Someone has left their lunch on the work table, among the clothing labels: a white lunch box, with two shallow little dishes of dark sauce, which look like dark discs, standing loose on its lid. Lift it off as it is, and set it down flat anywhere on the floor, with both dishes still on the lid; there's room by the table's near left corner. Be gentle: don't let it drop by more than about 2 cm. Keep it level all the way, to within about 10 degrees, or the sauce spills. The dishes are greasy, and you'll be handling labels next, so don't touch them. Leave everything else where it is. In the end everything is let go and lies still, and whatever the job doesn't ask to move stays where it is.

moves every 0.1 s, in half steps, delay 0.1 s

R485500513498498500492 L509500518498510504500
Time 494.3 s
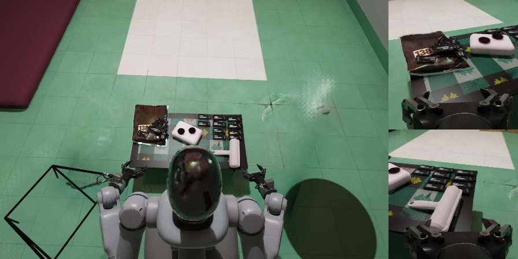C562 R590800352482556581597500522097e575764207 L425800355525559576595499469097e429765213

R471502523496496498493 L520502533498520508500
R448498542494490498483e572510533 L533502557497532512495e371504566
R432500553490488498486e682444540 L539506568495540514495e342498597
R417502562490484496476 L544506580495546518493
R404516556484480493482e756386637 L548510586493548518500
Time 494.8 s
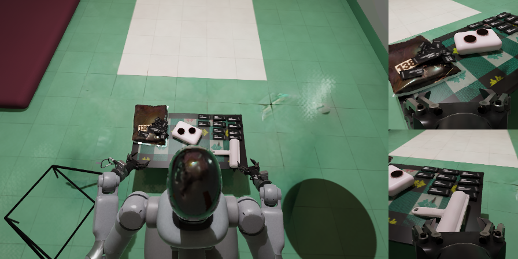C562 R581799362480560578597502524078e594761216 L432800368538565566584507445092e404765230

R402516556484478493474e704410681 L546510590493550518494
R409512558486478491482 L542514590493550518500e380436688
R417516560486482493475 L542516590493550520494e407422692
R418520558486482493483e559470690 L538518588493548522500
R422528554486484493475e532472681 L540520588493548520494
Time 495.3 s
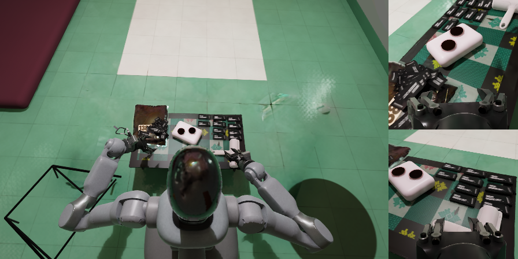C562 R556800381471569566592503538038e635745261 L448802393552577538543515411083e377755281

R422534554484486493482e512474676 L538520592493548520500
R418538556482486493476e496464680 L542520594493548518494
R415538562482484493484e480464683 L544520594493548518500
R411544566482484493483e462462678 L542522592493546518500e585470662
R413544566482484493490e449462664 L542524592493546518500e597452654
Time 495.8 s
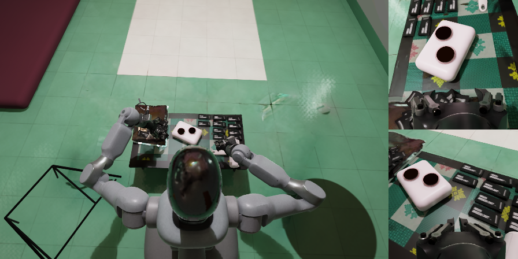C562 R539804394467576555588505547006e636740297 L459806413550586512500514401076e389753321

R422546558486486493500 L532532589493544520500
R430544551488488495500 L532536583493542518500
R442536543490490498500 L521534567493532516500
R456530538492492498500e453474570 L508530554495524514500
R479522519494498496500e474480541 L495520528496512508500
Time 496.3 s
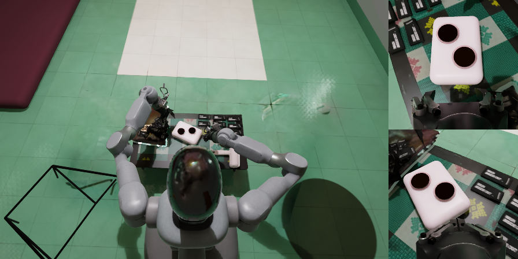C562 R520814409463583542583508556000e623734327 L470813434536593489457507410076e417738353

R494508508 L488510511
R500504498 L488504503
hold
hold
hold
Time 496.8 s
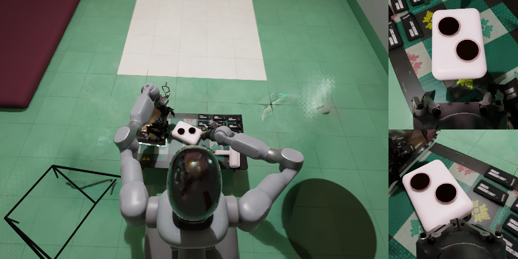C562 R519814410465584541583508555000e620731331 L469815435534593489457505410076e423735357

R500506494 L508502490
R499512486 L513504481
R497528484e500484506 L515522479
R498542490e495482512 L515536479e484504493
R500550494 L507550486e494502498
R498550496 L498554492
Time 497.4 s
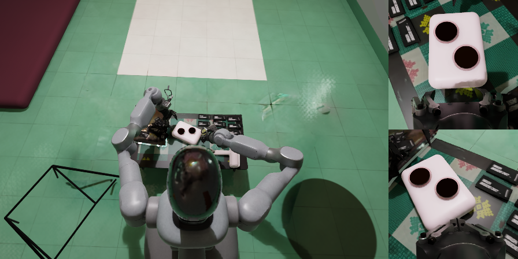C562 R519821408465584542583507555000e619730333 L473821431535593489456505410076e421737356

R496544498 L500546496
R496536498e487486517 L500540496
R492520500e487472523 L504522498
R492510502 L508508494
R482500505 L516500493e494486502
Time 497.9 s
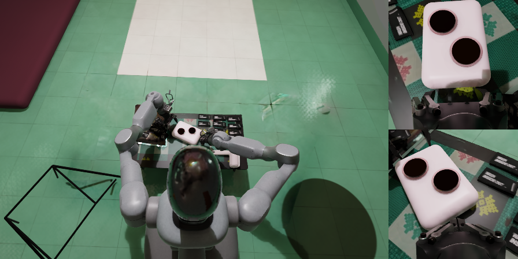C562 R518828408465584541583507555000e616728336 L474828430534593488456505410076e422738356

R478494509 L520500493e494482504
R468486511e479476525 L528498491
R463480514e477468529 L536496488
R460474512504496504500 L541490486
R458468510504496506500 L545484486500504496500
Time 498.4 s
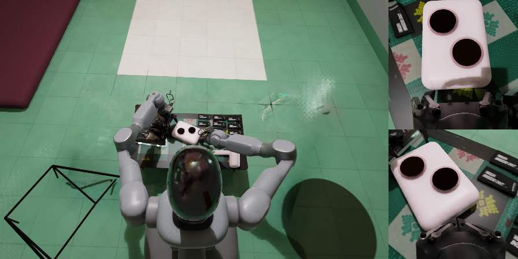C562 R518829409468586540584506554000e613724340 L473828430531594490459504409076e421735356

R460458510504496508500 L547476486500506494500
R460452508504496508500e491464514 L547470486498506492500e500476508
R458458508504496510500e491468514 L545478486498506492500e502480508
R456468506504494508500 L543488486500506494500
R458476502504496508500 L545496482498506492500
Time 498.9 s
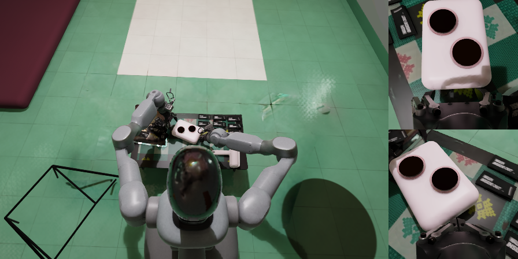C562 R518826410469586540584506554000e612720341 L473824430531595490460504409076e419732357

R458474506504496508500 L547494486498508492500
R460474506504496508500 L547494486498508492500
R462474506504496508500 L547494484500506492500
R462474506504496508500 L547494484500506492500
R460474506504496508500 L549494486498506492500
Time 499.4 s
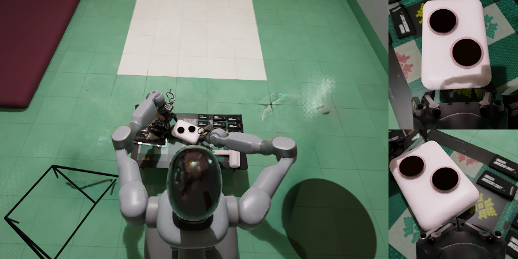C562 R517826410469586540584505554000e612720341 L473824430530595491460504409076e419732356

R460474506504496508500 L547494486498506492500
R462474506504496508500 L547494486498506492500
R462474506504496508500 L549494486500506490500
R460474506504496508500 L547494486500506490500
R460474506504496508500 L547492486498506492500
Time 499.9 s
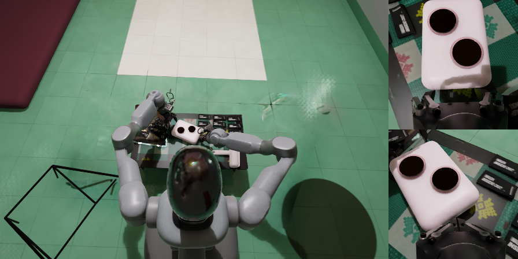C562 R517826410469586540584505554000e612720341 L473825430530595491460504409076e419732356

R460474506504496508500 L547492486498506492500
R462474506504496508500 L549492486498506492500
R462474506504496508500 L549492486500508492500
R462474506504496508500 L549492486500508492500
R462464504504496508500 L547482482498506490500
R460454500504496510500 L547472478498504490500
R455436486504492510500 L538454456500500490500
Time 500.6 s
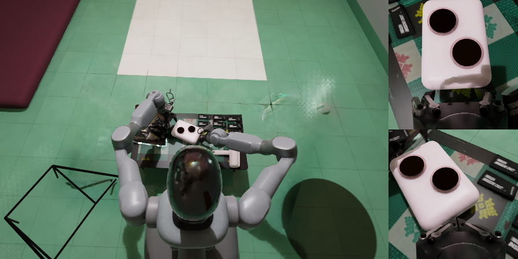C562 R517825409468586540584506555000e612718341 L472823429530595490460503408076e414731354

R449424470504488508500e504454500 L529442437500498492500
R434426447504482508500e500452502 L512442405500494492500e396468447
R427442425502476508500 L505450382500490490500e383468425
R418462408500472508500 L494466364500490490500
R416468404500472508500 L492472362500490492500
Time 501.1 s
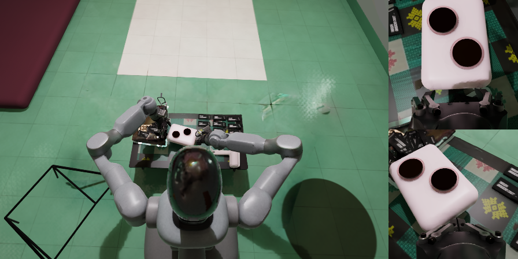C562 R510814399464586537577505564000e614712341 L463814412532595495474504404076e393726341

R409476400500472508500 L486480360498490492500
R408478404500472506500e469484525 L482482367500488492500
R404480406500472508500e457482532 L476484371500486492500
R402482408500472508500 L472482375500488492500
R398484406500470506500 L468484377500488492500e450474370
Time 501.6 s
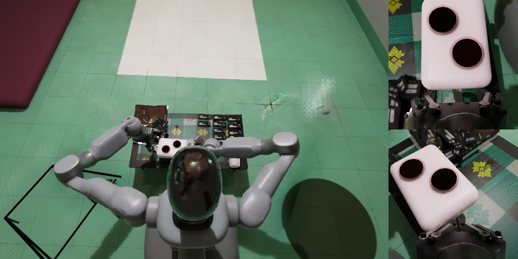C562 R494812376456585527561506579000e607709345 L445813380532595503495505400076e370719308

R394484409500472506500 L467486381500486492500e462464368
R390486411498472508500 L465488383500486492500
R388484411498472508500e418494544 L463488388500486492500
R386484411498472508500e408492542 L463490390500486492500
R386486411498472506500 L463492392500484492500
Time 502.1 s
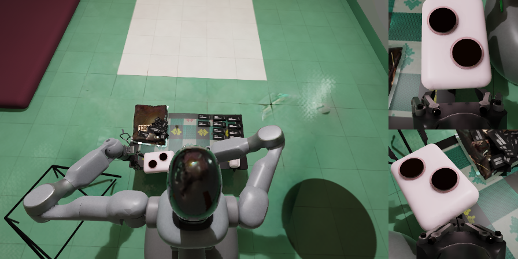C562 R473812358451585518543506590000e591710354 L425812353531595509514505401076e364704274

R384490409498472506500 L465496393500484492500
R382488407498472508500 L465498397502484492500e534406412
R384494405496472508500 L470506403502484492500e537408434
R384500405496474508500 L470510409502486494500
R400510416496478508500 L487522429502488492500
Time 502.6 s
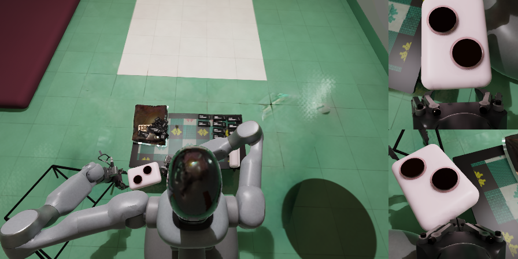C562 R454815343449586509526505596000e572713360 L407815329528595515531505405076e370686253

R417518428496482508500 L502530448502492490500
R441530445494488506500 L523538475502500490500
R458538456494492506500e476560495 L538544494504504490500
R469562467494494508500e491582488 L548566508503506488500e469534565
R473580467494496508500 L552586510503506488500e464550584
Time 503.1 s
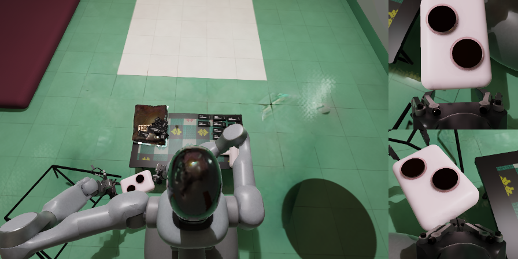C562 R444826336449586505517504598000e559723360 L398827318525595516539505408076e371684253

R475592473494498508500 L557596513503506488500
R471596471494498508500e491598472 L555600514503504488500
R471598479494498506500e496604464 L557604521503504488500
R473596485492498506500 L559602527503506486500
R474594495494498508500 L562600539505506486500
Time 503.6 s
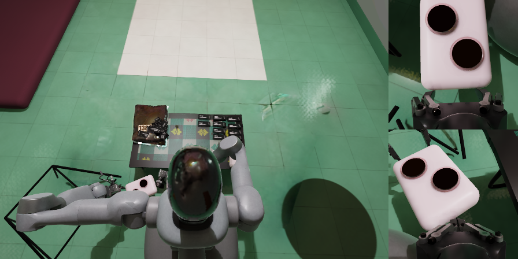C562 R445854337449586504517505599000e559745354 L399856319525595516539505408076e364701274

R470594495496498508500e488584456 L560600539503504488500
R467590489494500508500e490590446 L560598533503504488500
R463582488494500510500 L557594531503504488500
R459562484494500510500 L555574528503504488500e520582537
R457542480494500510500 L553556524505504488500e517568519
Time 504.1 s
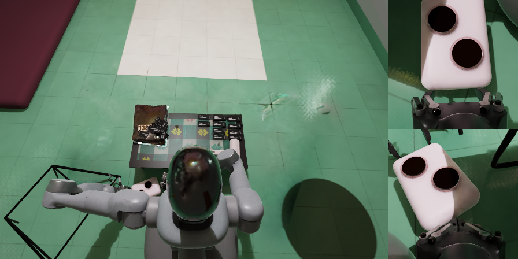C562 R447883341450586504516505599000e558763344 L401883323526595515538504408076e365723293

R455518480494500510500 L551536522505504488500
R457506478496500510500 L553522520504502490500
R455488478496498510500 L553506518504502490500
R455480474494498510500 L553496516503502488500
R453474474496498510500 L551494516503502488500
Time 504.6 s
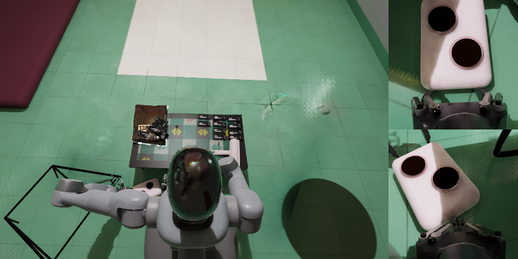C562 R447892341450586504517505598000e558772336 L401891324526595516538505408076e367732295

R455476472496496510500 L553492516504504490500
R457476472496496508500 L553492516504504490500
R457476472496498508500 L555492516504502490500
R457476472496498510500 L555492516503502488500
R457476472496498510500 L555492514503502488500
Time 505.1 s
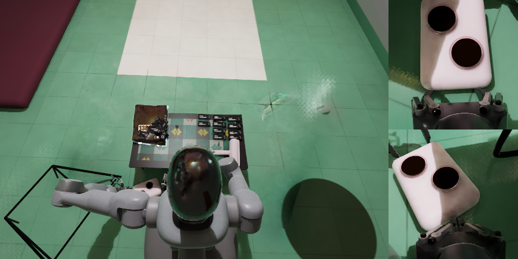C562 R447892341450586504517505598000e558772336 L400892324526595516537505407076e367732295

R457476472496498510500 L555492514503502488500
R457476472496496510500 L555492514503502488500
R457474472494496510500 L555492514503502488500
R457476472494498510500 L555492514503504488500
R457476472496498510500 L555492516503504488500
R457476472496498510500 L555492516503502488500
R457474474496498510500 L555492516502502490500
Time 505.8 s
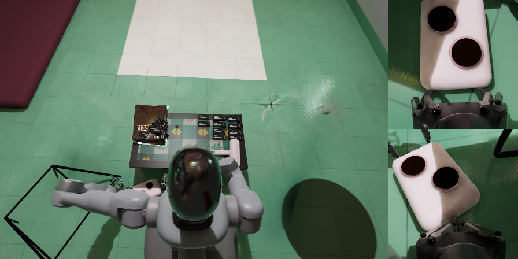C562 R447892341450586504517505598000e558773336 L400892324526595516538505407076e367732295

R457474474496498510500 L555492516504502490500
R457474472496498510500 L555492516503502488500
R459476472494496510500 L555492514503502488500
R459476470494496510500 L555492514503504488500
R459476472496498510500 L555492516503504488500
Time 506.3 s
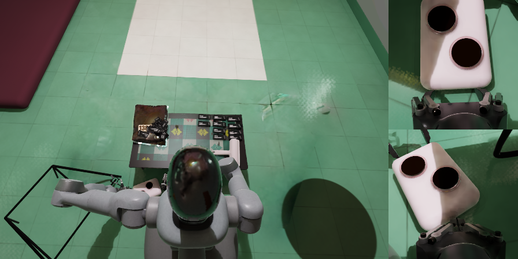C562 R446892341449586504517506598000e558773336 L400892324526595516538505408076e367732295

R459476474496498508500 L555492516503502488500
R459476472496498508500 L557492515503502488500
R459476472496496510500 L555492516503502488500
R459476472496496510500 L555492516504504490500
R459476472496496510500 L555492516504504490500
R459476472496498510500 L557492515503502488500
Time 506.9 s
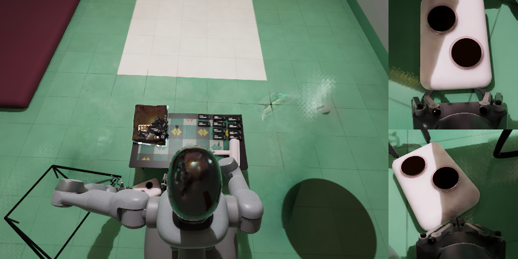C562 R446892341449586504517505598000e558773336 L400892324526595516537506407076e367732295

R459476472496498508500 L557490515503502488500
R459476472496498508500 L557490515503502488500
R459476472494496510500 L557492513503502488500
R459476472494496510500 L555492514503502488500
R459476472496498510500 L555490516503504488500
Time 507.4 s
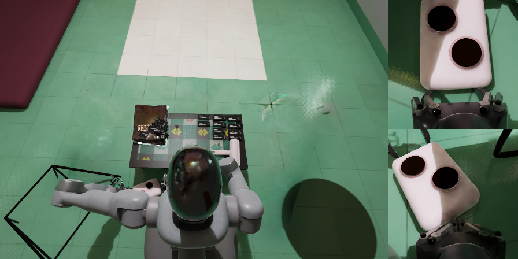C562 R446892341450586504517505598000e558773336 L400892324526595516538505408076e367732295

R459476472496498510500 L555490516503504488500
R459476472496498510500 L555490516503502488500
R459476472496496510500 L555490516503502488500
R459476472496496510500 L555492516503502488500
R473482477496496510500 L536490508503502488500
R485488483494498508500 L518490501503502488500
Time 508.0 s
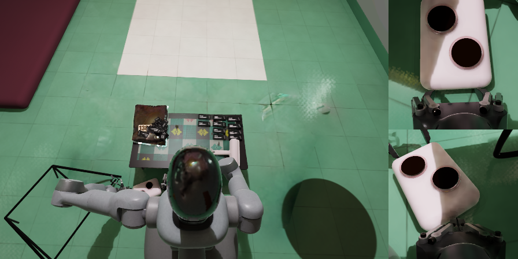C562 R446892341449586504517505598000e559773336 L400892324527595516538505408076e367732295

R497490486496498508500 L508490498502502490500
R505490488498498506500e528510489 L496496494
R514488489e534510488 L490492494
R516484491 L480488493
R510468496 L482476493
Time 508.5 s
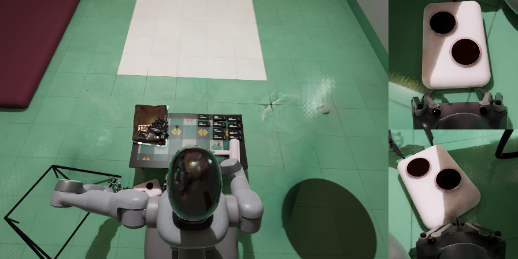C562 R448890339446584502515507599000e563773335 L400890323532593517537504407076e367730294

R504454498 L490466494
R496426496500500504500 L494448496
R496410492498500506500 L494434498
R495394488500500506500e548480508 L496422500502500500507
R497388484e546478508 L498416500502500500507
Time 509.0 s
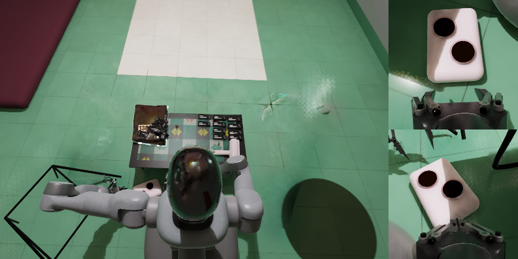C562 R450874338445584502515507599000e571769338 L396877322531593517537504407077e364719288

R495382482500500506500 L498414500500500500509
R497382486500500508500 L500414500500500500506
R501384488500502508529 L502414502502500500507
R504384490500502506529e527452527 L502414500502502498505
R504386492500500506540e518432543 L502418502500502498507
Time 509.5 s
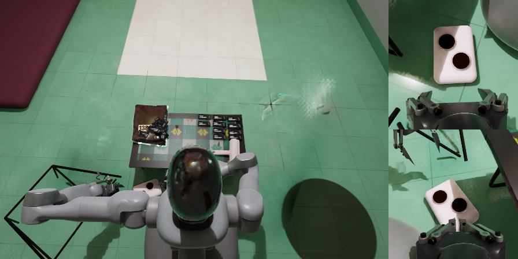C562 R450847334442582503516508598013e581762340 L395856321531594517537504407088e363701277

R504392494502498504540 L500422502502500500505e513432475
R506416490500498502540 L500436504502500500505e513440487
R502426496502498504540e509448526 L502448498
R502460500502500504536e505466516 L502472500
R502488498500500502523 L502490500
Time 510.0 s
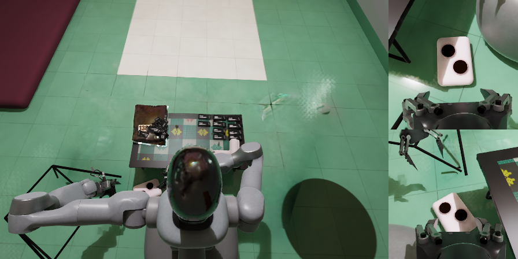C562 R451824334440580503515507599085e583749348 L395839321532593517537505407096e366688270

R504502496498500498511
hold
hold
hold
hold
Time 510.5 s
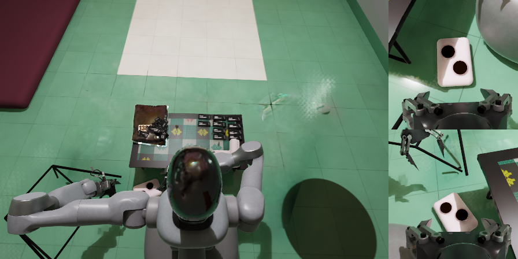C562 R452824333440580503515508598095e584747349 L395839321532593517536504407096e366687270

hold
hold
hold
hold
hold
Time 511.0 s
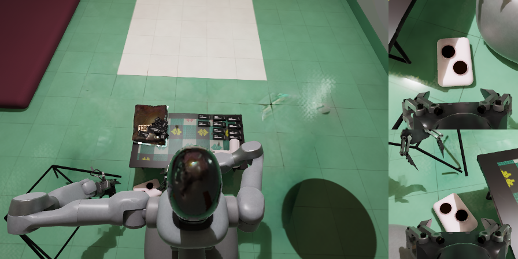C562 R451824333440580503515508598095e584747349 L395839321532593517536505407096e366687270

hold
hold
hold
hold
hold
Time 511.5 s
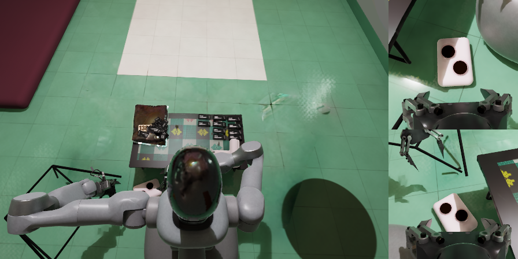C562 R451824333440580503516508598095e584747349 L395839321532593517536505407096e366687270

done
